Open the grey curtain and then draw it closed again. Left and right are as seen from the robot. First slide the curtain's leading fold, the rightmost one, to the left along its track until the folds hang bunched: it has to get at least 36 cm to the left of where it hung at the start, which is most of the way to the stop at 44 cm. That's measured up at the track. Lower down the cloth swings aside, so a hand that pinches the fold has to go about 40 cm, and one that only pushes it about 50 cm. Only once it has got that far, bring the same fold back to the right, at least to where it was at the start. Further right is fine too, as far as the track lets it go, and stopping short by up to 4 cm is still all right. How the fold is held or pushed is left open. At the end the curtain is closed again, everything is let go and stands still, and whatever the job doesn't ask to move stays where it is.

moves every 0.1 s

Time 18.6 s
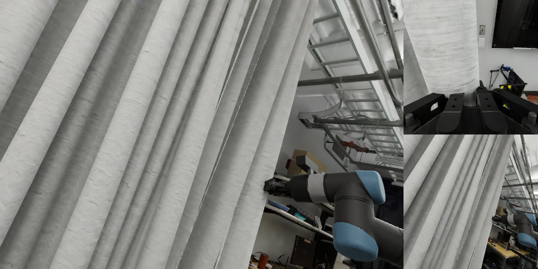C488 R542486437436531571574498567008

R521517522496502500492
R522516522496502500492
R522516522496501500492
R522515522496501500492
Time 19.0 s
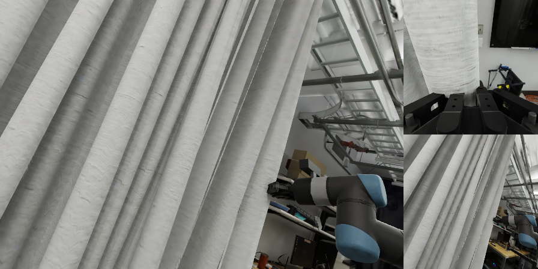C488 R546487441437531571574498567008

R523515522496501500492
R523514522496501500493
R523514523496501500493
R523514523496501500493
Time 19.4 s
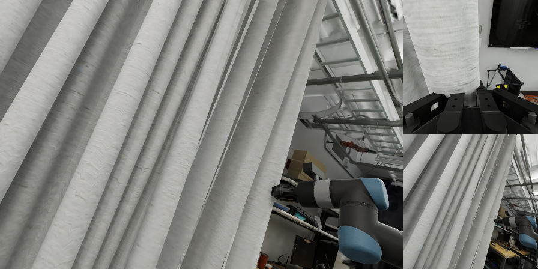C488 R550487445437531571574498567007

R522514521496501500493
R522514521496502500493
R522514521496502500493
R523513521496502500493
